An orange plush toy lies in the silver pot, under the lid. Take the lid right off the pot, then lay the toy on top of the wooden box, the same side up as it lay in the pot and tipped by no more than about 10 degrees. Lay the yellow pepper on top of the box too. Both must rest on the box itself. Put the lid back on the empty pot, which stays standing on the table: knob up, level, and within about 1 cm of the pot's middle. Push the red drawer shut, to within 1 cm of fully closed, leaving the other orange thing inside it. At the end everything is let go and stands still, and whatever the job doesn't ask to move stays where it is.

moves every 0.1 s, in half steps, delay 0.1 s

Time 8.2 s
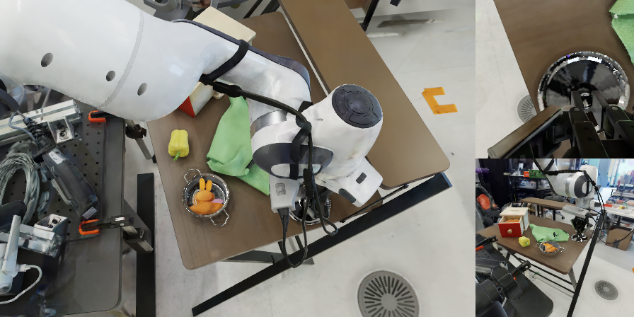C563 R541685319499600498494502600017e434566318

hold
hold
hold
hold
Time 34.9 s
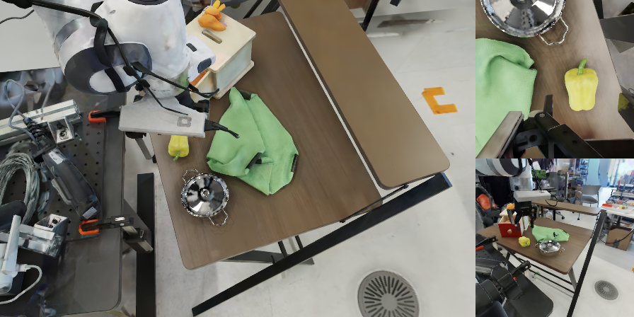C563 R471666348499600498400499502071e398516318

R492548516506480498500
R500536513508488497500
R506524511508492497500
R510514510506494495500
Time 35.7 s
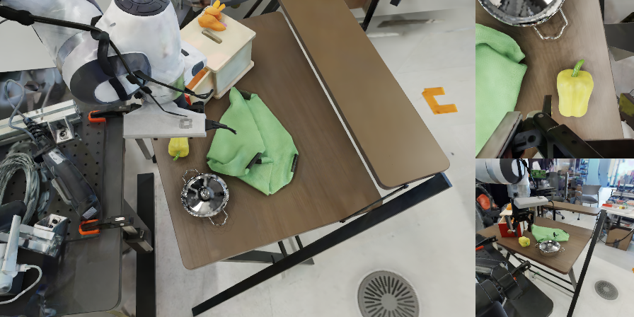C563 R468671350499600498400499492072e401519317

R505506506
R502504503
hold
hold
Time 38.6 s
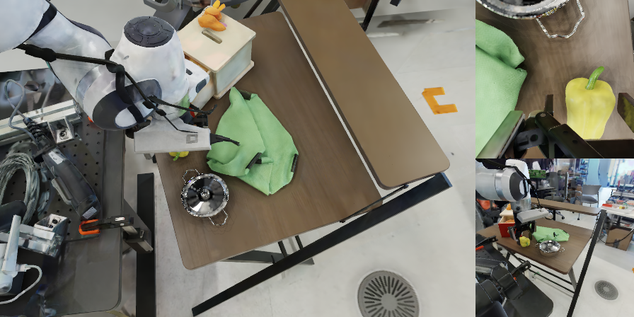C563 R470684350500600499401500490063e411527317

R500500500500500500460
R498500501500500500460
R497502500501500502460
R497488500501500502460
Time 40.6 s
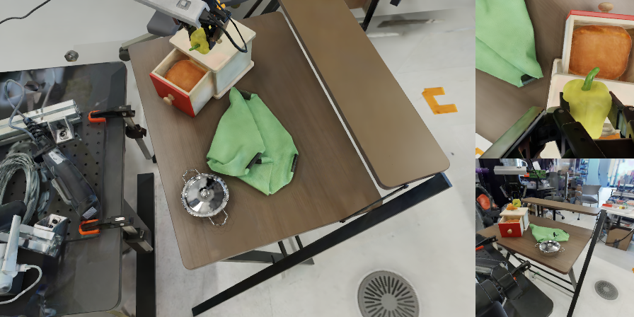C563 R484646395504600500414504551042e401518332

R529562540499516508490
R520556515498508507490
R514544504498504507490
R511526504
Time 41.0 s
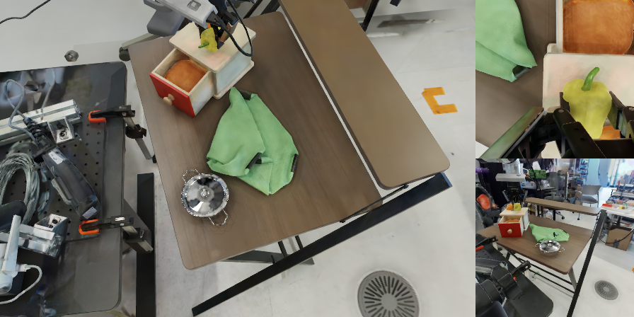C563 R487654401502600500418501558042e410525335

R508512507
R505504506
R504502505
R504502505
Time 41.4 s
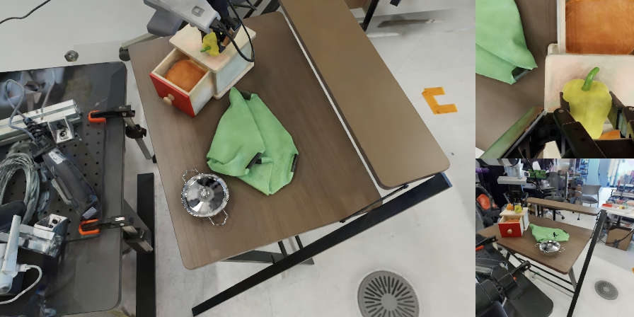C563 R488656401501600500419501558042e412527335

R502502503
R502502503
hold
hold
hold
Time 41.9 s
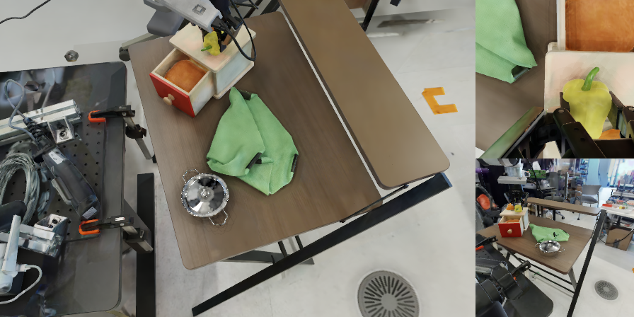C563 R489656402500600499419500558042e412528335

hold
hold
hold
hold
R497498500502500499521
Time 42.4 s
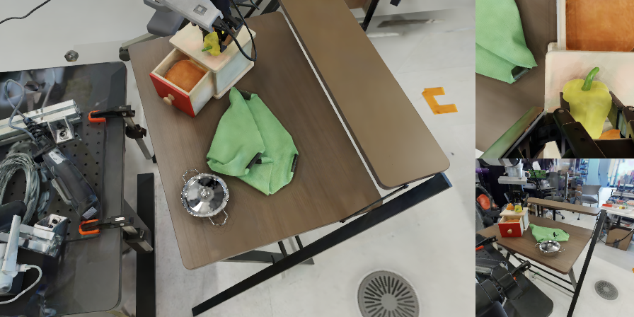C563 R489656402500600499419500558042e412528335

R497498500502500499521
R497498500502500499521
R497498500502500499514
R497484500
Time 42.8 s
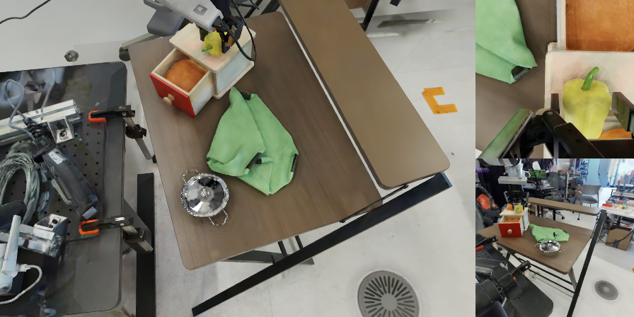C563 R489656402500600499419500558060e412528335

R497470500
R495440497
R489414493
R460420468504500499500
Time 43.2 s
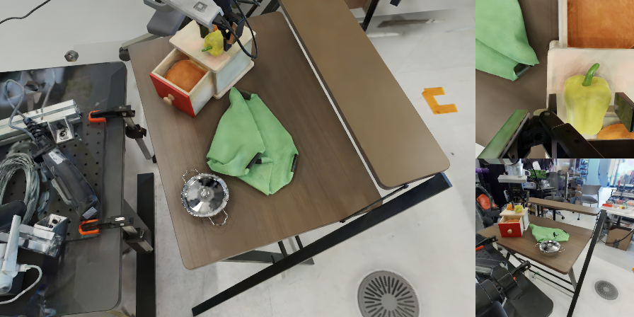C563 R490653402501600499419501559063e411527335

R431436442509498495500
R392474405515498490500
R366504379522498483500
R350526359527500476500
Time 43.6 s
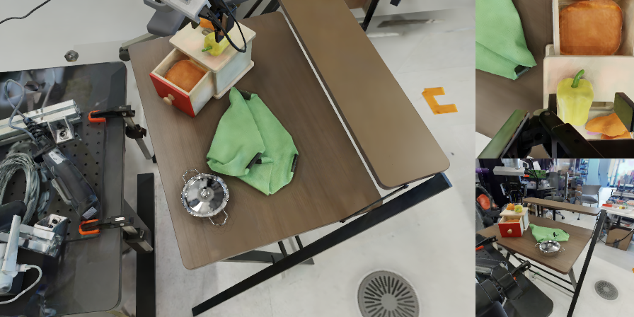C563 R484645398503600506419499559063e401519331

R355530365527500476500
R381524375514502476500
R404550388513502472500
R419578404518502468500
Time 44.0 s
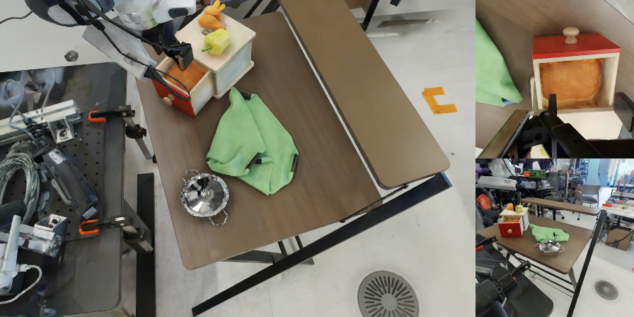C563 R466650383511596524420495560063e388511326

R443610431519500470500
R464634457520500477500
R494626502523500487500
R513614533524500491500
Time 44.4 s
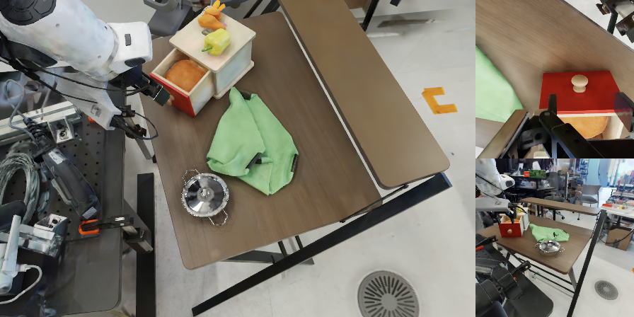C563 R457663371526592529421503561063e396516317

R531580549516500495500
R546548558511500494500
R558522567506500495500
R562504568501500494500
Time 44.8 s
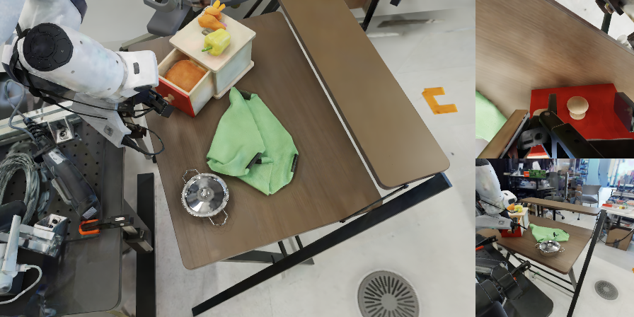C563 R459676377527589536421498562063e414532307

R562498568
R560498570
R557498569499504498500
R555498563
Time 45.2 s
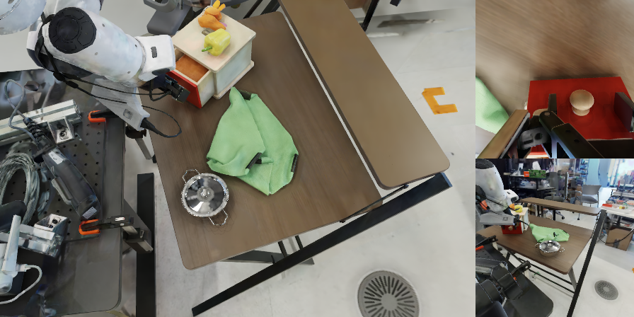C563 R467676387529589537421500561063e418535316

R547500550
R539500536
R531500524
R526502517
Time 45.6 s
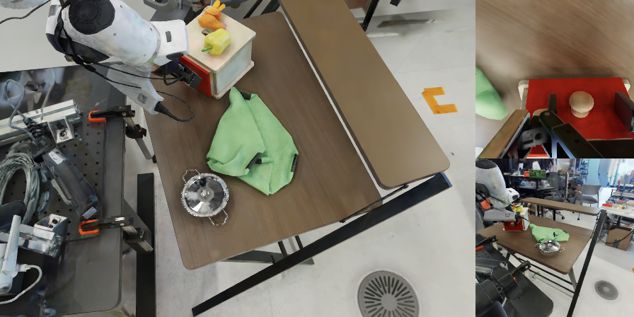C563 R472676396530588536421501562063e419535324

R520502509
R514500504
R508500501
R506500501
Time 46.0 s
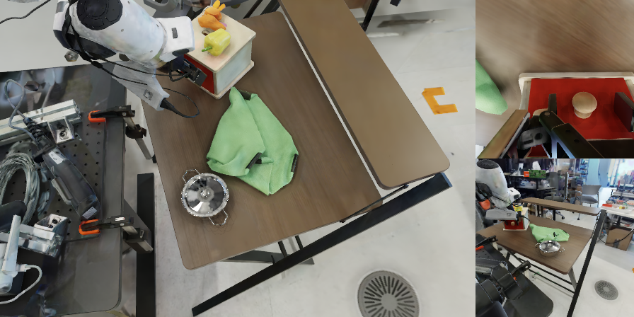C563 R475676397530588536421501562063e419535327

R504500499
R504500499
hold
hold
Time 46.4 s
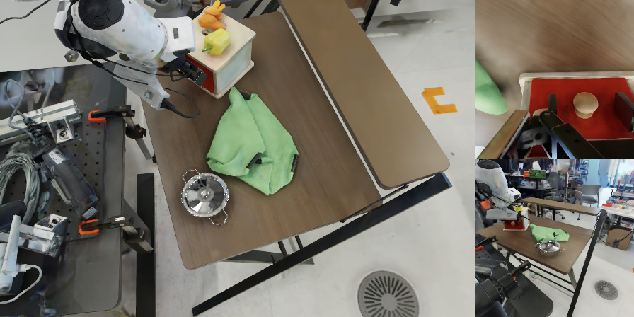C563 R475676397530589536422501563063e419535327

R494498489
R485496478
R462486451
R440476425
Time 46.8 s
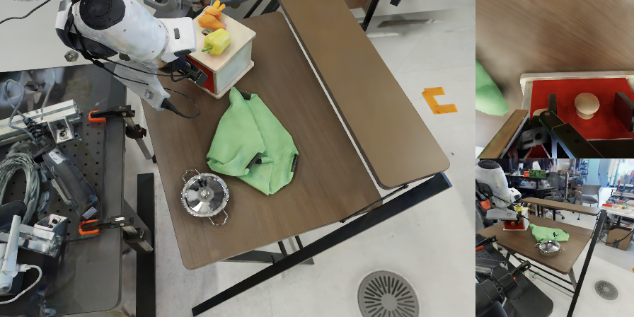C563 R475676397529589536423500563063e419535326

R430440415500498497514
R429406413500496497514
R439390429499496496521
R443390441498496497511
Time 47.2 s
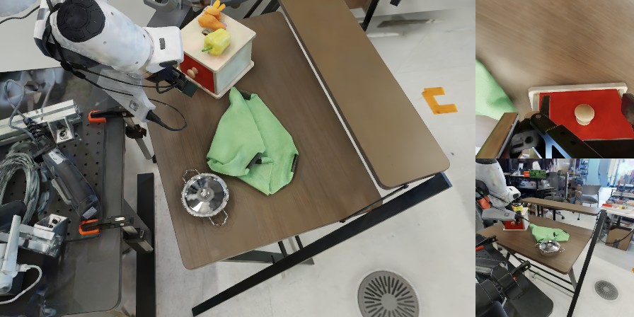C563 R469670388529588538423498564076e414530317

R448414454493496498512
R454438465492496499500
R463464473492498499500
R472480481493498498500
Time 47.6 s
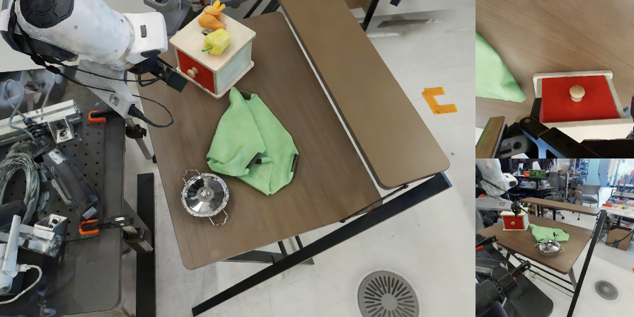C563 R465658383529588538423498564089e401520312

R479490486
R484494490
R488492491
R491492492
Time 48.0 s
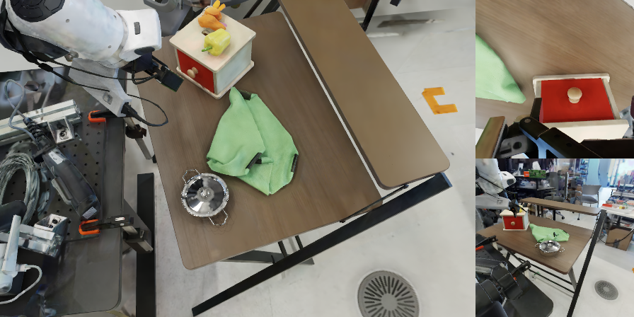C563 R463658382529588536423499564089e398517314

R491492492
R494494492
R496496495
hold
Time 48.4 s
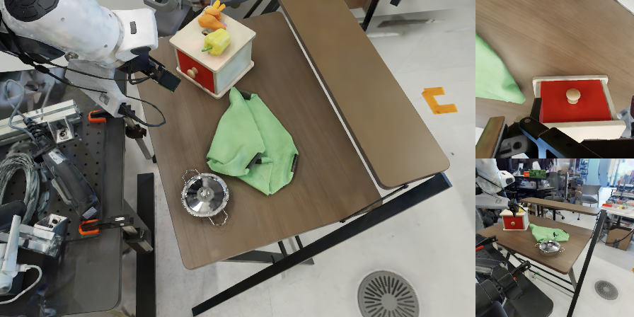C563 R462657381529589536422500563089e397516313

hold
R502498503
R502500503
hold
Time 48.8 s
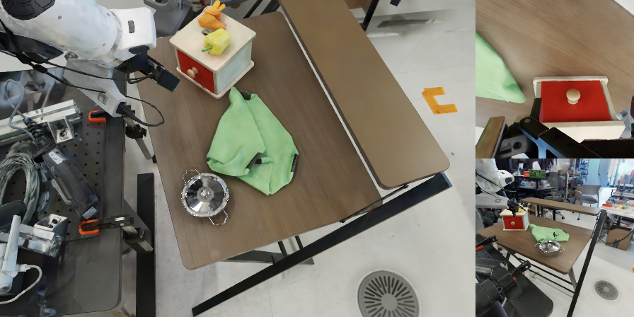C563 R462657381530589536422501563089e396516314

hold
hold
hold
hold
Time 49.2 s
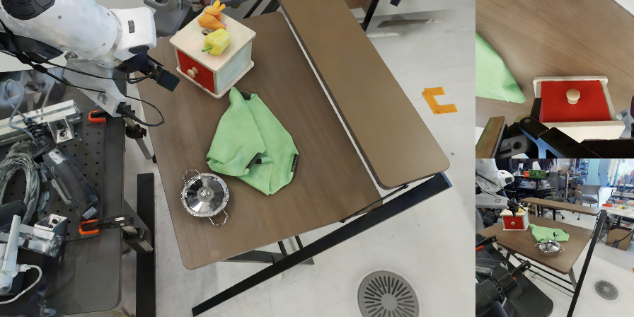C563 R462657381530589536422501563089e396516314

hold
hold
hold
hold
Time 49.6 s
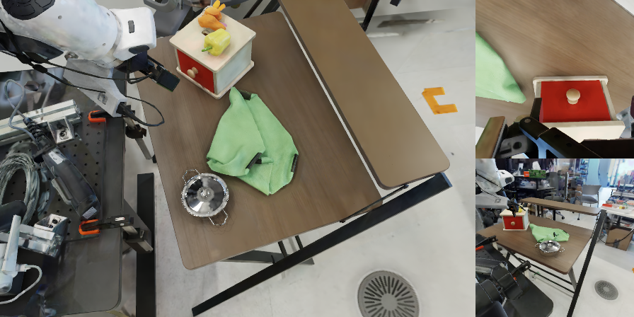C563 R462657381530589536422501563089e396516314

hold
hold
hold
hold
